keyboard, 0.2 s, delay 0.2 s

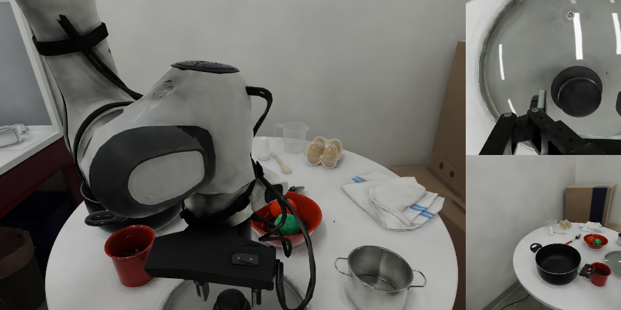R -31 388 308, 0 100 0, -98 0 20, 73. Camera 453, -3 44 90, 100 7 0

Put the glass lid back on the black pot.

> f3
